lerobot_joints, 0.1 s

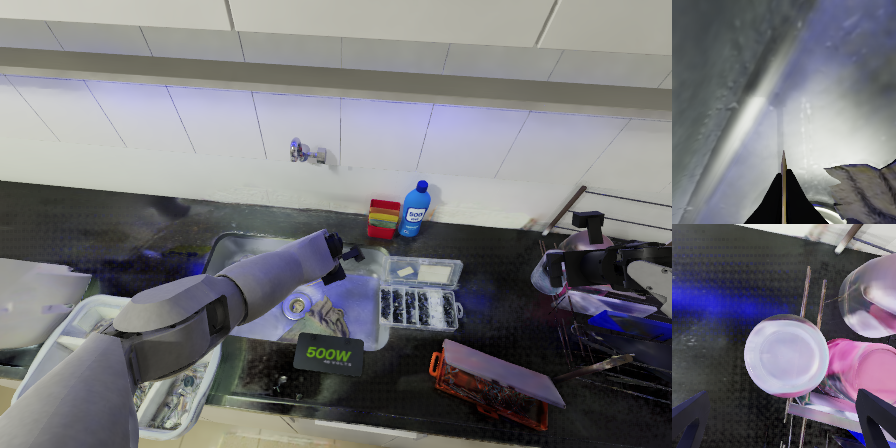R joints 0 -74 25 114 -94 -38 -43, 502 -430 208, 50 -13 -86, 0 -99 15, 90. L joints 49 18 -87 -48 21 44 28, 633 80 -83, 15 -1 -99, -91 -40 -13, 2. Torso joints -45. Base. Head 0 54. Camera 160 59 820, 59 0 -80, 0 -100 0
{"right_j1.pos": -0.2, "right_j2.pos": -74.4, "right_j3.pos": 25.2, "right_j4.pos": 114.3, "right_j5.pos": -94.2, "right_j6.pos": -38.5, "right_j7.pos": -43.1, "right_grip.pos": 99, "left_j1.pos": 48.6, "left_j2.pos": 17.6, "left_j3.pos": -87.0, "left_j4.pos": -48.3, "left_j5.pos": 20.7, "left_j6.pos": 44.1, "left_j7.pos": 27.7, "left_grip.pos": 3, "t1.pos": -45.5, "forward.pos": 0.0, "left.pos": 0.0, "turn_left.pos": 0.0, "pan.pos": 0.0, "tilt.pos": 53.8}

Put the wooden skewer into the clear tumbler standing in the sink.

{"right_j1.pos": -0.2, "right_j2.pos": -74.4, "right_j3.pos": 25.2, "right_j4.pos": 114.3, "right_j5.pos": -94.2, "right_j6.pos": -38.5, "right_j7.pos": -43.1, "right_grip.pos": 100, "left_j1.pos": 43.8, "left_j2.pos": 23.7, "left_j3.pos": -77.7, "left_j4.pos": -58.3, "left_j5.pos": 23.7, "left_j6.pos": 47.7, "left_j7.pos": 16.9, "left_grip.pos": 0, "t1.pos": -45.5, "forward.pos": 0.0, "left.pos": 0.0, "turn_left.pos": 0.0, "pan.pos": 0.0, "tilt.pos": 53.9}
